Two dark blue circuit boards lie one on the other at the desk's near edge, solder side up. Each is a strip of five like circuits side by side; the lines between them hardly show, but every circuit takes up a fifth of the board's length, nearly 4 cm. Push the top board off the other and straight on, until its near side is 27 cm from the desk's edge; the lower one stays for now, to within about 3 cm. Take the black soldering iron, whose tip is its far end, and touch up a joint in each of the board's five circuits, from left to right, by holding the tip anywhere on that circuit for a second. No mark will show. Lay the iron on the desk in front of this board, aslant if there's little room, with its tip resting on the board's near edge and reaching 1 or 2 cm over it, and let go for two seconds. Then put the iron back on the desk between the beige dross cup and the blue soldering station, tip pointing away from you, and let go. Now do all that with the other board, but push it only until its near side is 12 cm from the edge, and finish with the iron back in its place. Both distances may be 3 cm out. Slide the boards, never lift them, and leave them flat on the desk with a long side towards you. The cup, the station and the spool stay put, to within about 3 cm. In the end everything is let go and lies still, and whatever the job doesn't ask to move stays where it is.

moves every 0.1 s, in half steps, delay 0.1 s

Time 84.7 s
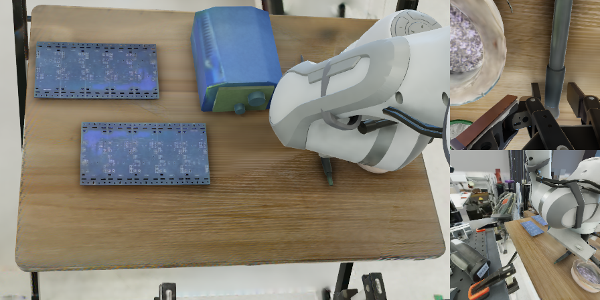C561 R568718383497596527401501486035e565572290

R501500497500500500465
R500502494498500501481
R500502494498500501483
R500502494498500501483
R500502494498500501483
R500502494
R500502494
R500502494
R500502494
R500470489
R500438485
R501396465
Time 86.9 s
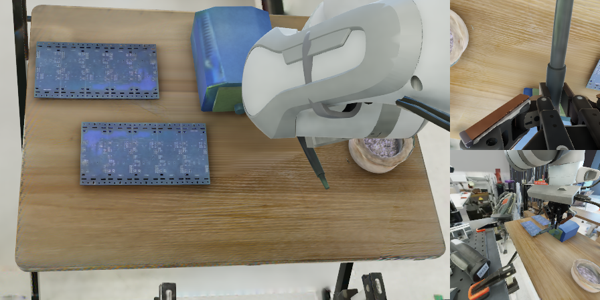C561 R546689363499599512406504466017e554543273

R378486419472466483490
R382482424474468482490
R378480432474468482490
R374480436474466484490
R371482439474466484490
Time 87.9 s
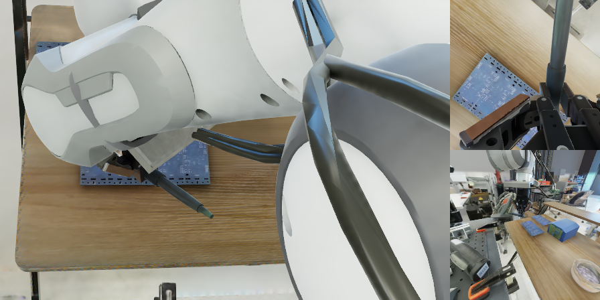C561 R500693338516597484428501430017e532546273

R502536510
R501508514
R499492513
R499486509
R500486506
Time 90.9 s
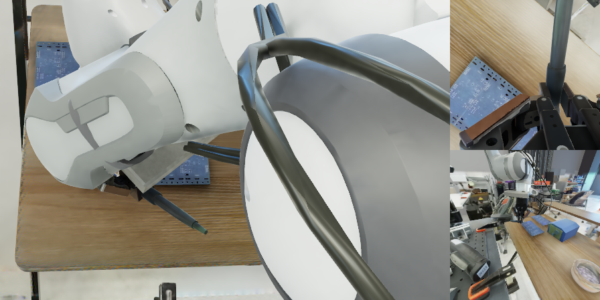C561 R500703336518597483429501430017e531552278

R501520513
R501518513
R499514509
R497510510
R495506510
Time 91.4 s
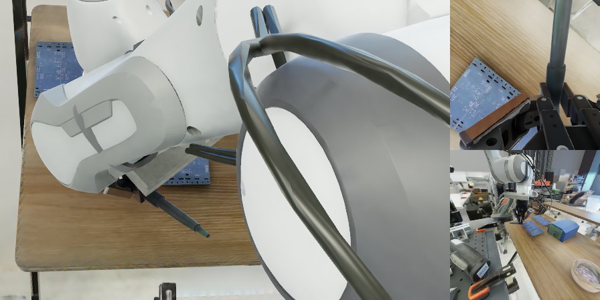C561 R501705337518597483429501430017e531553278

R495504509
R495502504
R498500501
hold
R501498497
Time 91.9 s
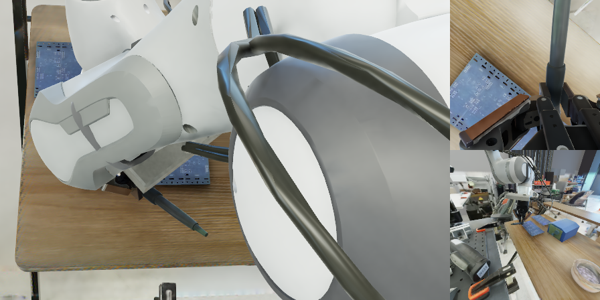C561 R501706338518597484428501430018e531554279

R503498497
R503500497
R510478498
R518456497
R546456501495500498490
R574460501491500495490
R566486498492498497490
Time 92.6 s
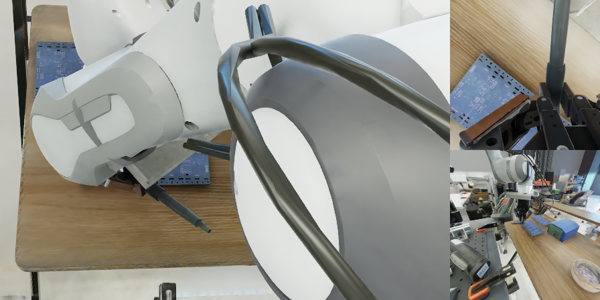C561 R503704339519597483428502431018e531554279

R547512494493496498490
R525522486496496500490
R512526480496496501490
R504520483
R504510488
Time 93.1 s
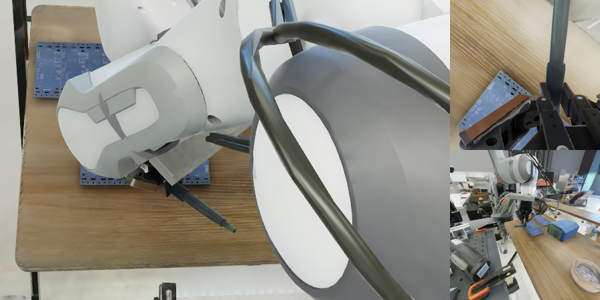C561 R510706339521596481428503431018e533554280

R501506491
R501504491
R501504491
R501504491
R501504491
R501502491
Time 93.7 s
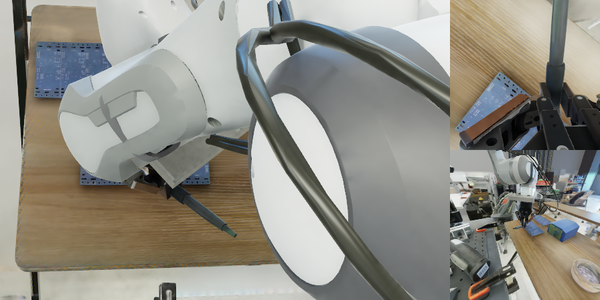C561 R510706339521596481428502431017e533555280

R502500493
R502498495
R502498495
R500498496
R499498496
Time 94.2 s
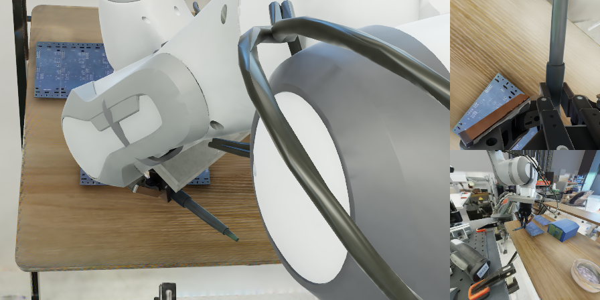C561 R511707338521596481429502430017e533555280

hold
hold
R499498498
R507476502
R516454502
R545456504497500497490
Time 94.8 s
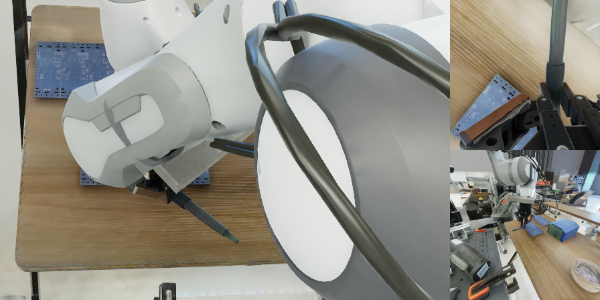C561 R511707338520596481429501430017e534554280

R572462504493500494490
R563490501493500494490
R542518498496500495490
R524528495
R510532494
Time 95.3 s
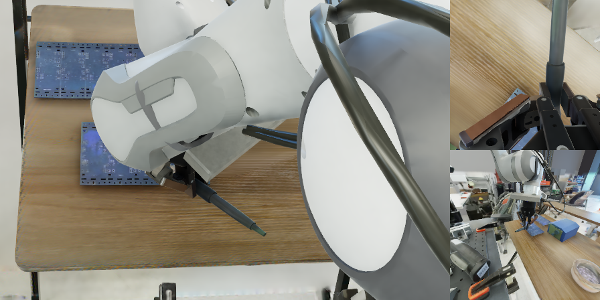C561 R519704339521595478428500430017e537553280

R506526500
R505520507
R506512509
R504508511
R504508511
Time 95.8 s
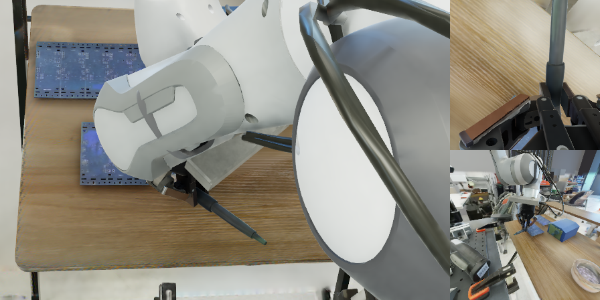C561 R520707337521595477429499430017e537554280

R504508511
R504508509
R503508507
R501506508
R500506506
R500506506
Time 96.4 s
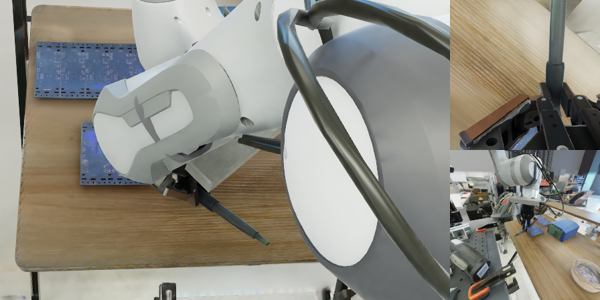C561 R520708338523595478430501429018e536554281

R500504506
R500504504
hold
hold
hold
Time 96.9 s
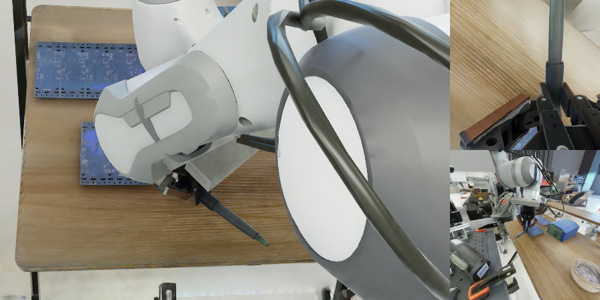C561 R521709339523595479429501430017e536555281

R499496498
R499496496
R499498496
R499498496
R499498496
R499498496
R499498496
R499498496
R499498496
R501498497
R501498497
R501498497
R501498497
R501498497
R501498497
R501498497
R501498497
R501498497
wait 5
R506476500
R513454501
R543456505497500497490
R569464505494500496490
R561498502495498498490
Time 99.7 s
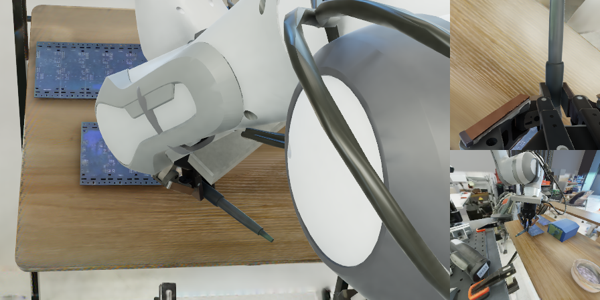C561 R523705339524594478428502430017e537554280

R543528500
R522540496
R507544497
R501538502
R500528506
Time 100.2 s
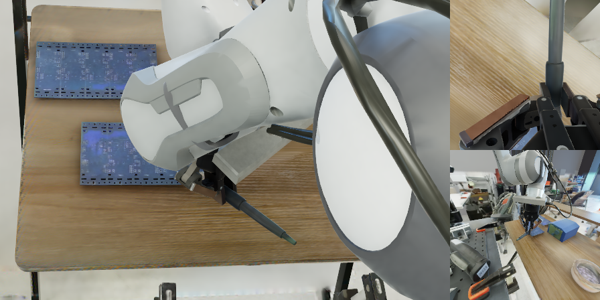C561 R529706338525593475428501431017e539554281

R502520510
R503516512
R503514514
R503514512
R502514510
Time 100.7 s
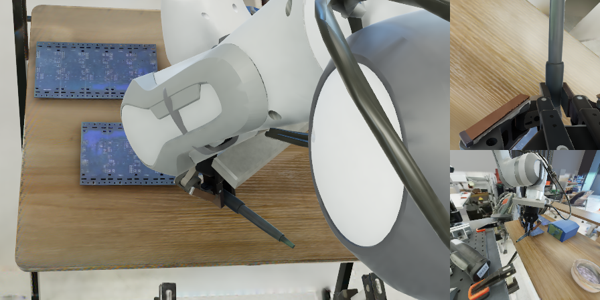C561 R529708338525594475428501431017e539555281

R501512508
R498510507
R498508505
R496504506
R496504506
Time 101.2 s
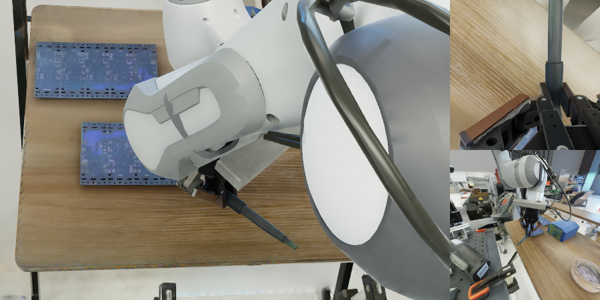C561 R530709338525594476429501429017e539555282

R496502506
R497502503
R500500500
hold
R507476497
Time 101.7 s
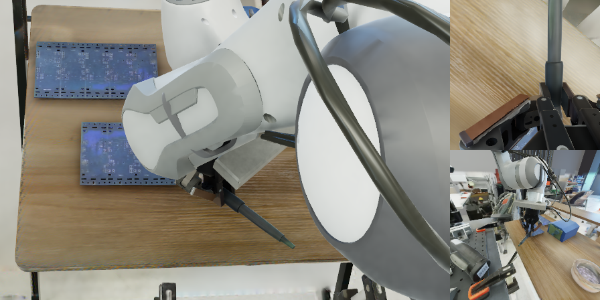C561 R530710339525594477429501429017e538556282

R516454498497502499490
R545456499494502496490
R573460499493502494490
R565484496494502496490
R544510491
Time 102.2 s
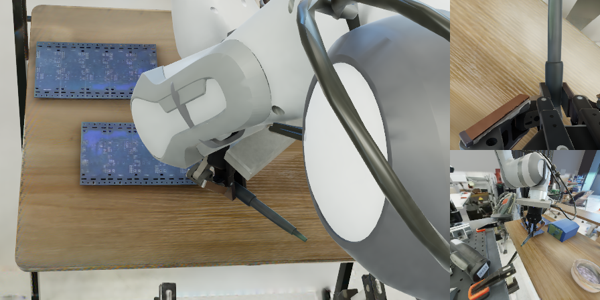C561 R535708341527593476429502430017e539556282

R522518485
R509524484
R504518488
R504510494
R503504497
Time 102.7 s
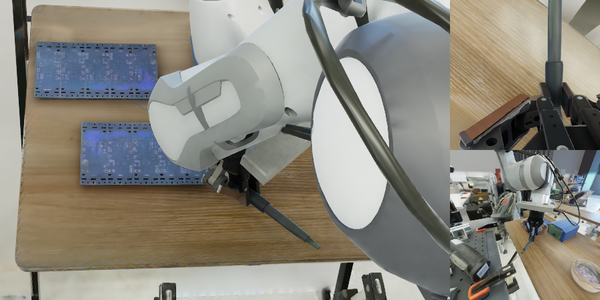C561 R539710340527593474428501430017e540557283

R503502497
R503502497
R503502497
R503502497
R503502497
R502502495
R502502495
R502502495
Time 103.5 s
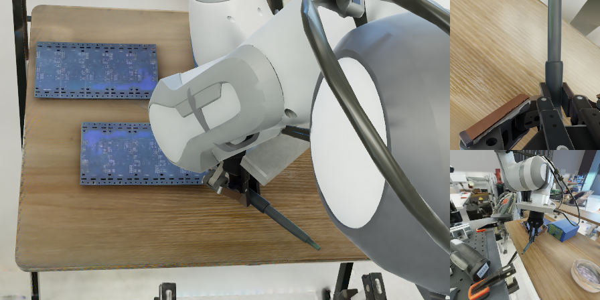C561 R539711340527593474429501430017e540557283

R502502495
R502502495
R502502495
R500502496
hold
hold
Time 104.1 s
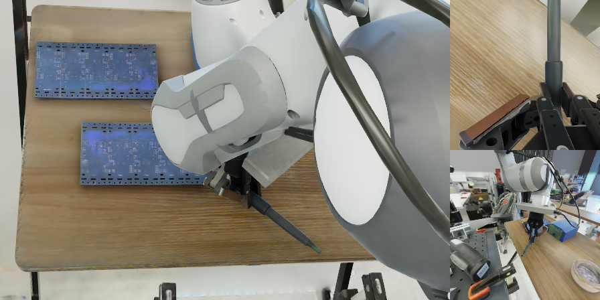C561 R540711340527593474429501430017e541558284

hold
hold
hold
hold
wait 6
R503496501
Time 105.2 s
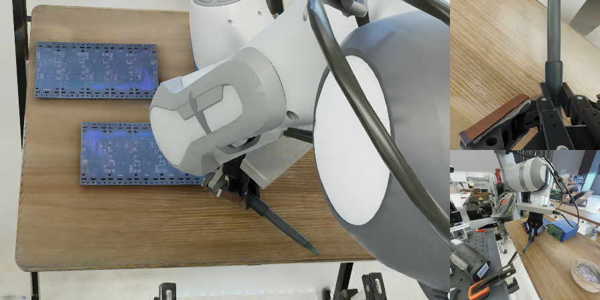C561 R539712339527593474429501430017e541558284

R503496503
R505496502
R504496500
R504496500
R504496500
R504496500
R504496500
R503496501
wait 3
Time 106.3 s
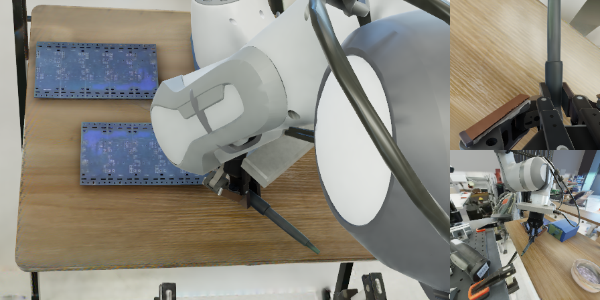C561 R539711339527593474429501430017e541557283

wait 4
R495474498501498502490
R488450498501496504490
R465450494510486513490
R443460486515476522490
R427480477518470529490
R422496471519468531490
R424504472520466533490
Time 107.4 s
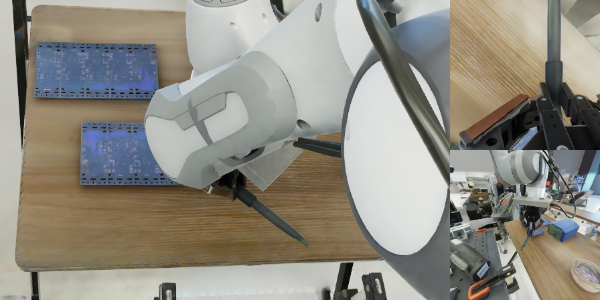C561 R531705339520597485436501423017e542550279

R427508477520466533490
R438524484518470529490
R448538488514474525490
R468548495508484516490
R481558501504490509490
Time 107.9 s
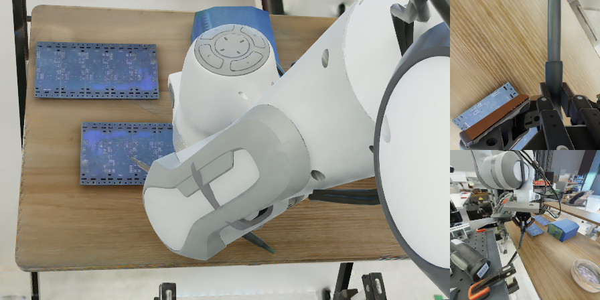C561 R519708335504600500450502413017e543548277

R488556507500494506490
R494550513
R497542519
R499534524
R499528524
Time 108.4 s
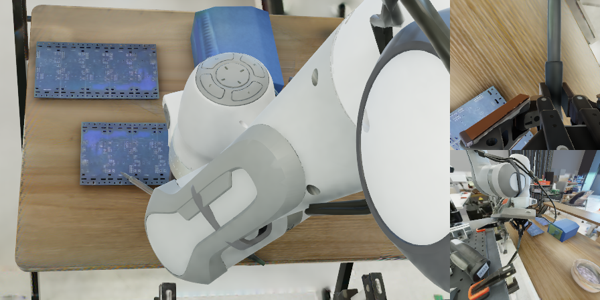C561 R517714332501600500452500412017e543552280

R497526525
R497524525
R497522525
R498522522
R498522522
R499522520
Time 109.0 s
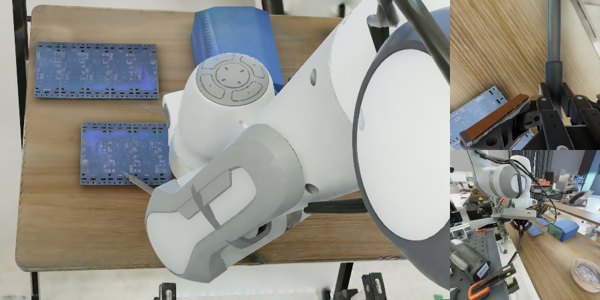C561 R517714333501600500453501412017e543553281

R499518513
R499510509
R500502506
R500496504
R500494500
